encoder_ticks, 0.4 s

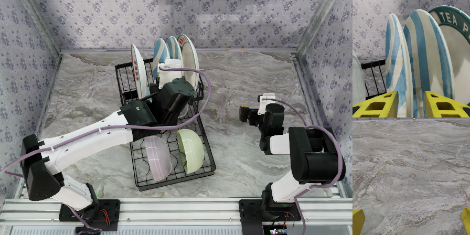R joints -1 89 21 42 -1 1, 377 -308 71, 89 0 -45, 0 -100 -1, 93. L joints -63 85 80 -23 -55 -23, 312 25 339, 96 -4 -29, -5 -100 -3, 21. Camera -186 3 947, 51 1 -86, 0 -100 -1
2034,3066,2284,2527,2037,2056,93,1335,3017,2956,1781,1426,1790,21

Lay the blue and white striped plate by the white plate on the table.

2034,3066,2284,2527,2037,2056,51,1334,3015,2957,1777,1425,1789,0
